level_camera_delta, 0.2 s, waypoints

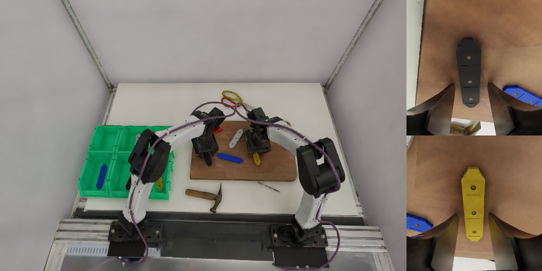R 197 937 479, -4 96 26, 99 1 14, 43. L -16 937 478, -4 98 17, 95 -1 31, 45. Camera 975, -3 85 52, 100 3 0

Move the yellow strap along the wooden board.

R502505497499501499457 L498502500500501501455
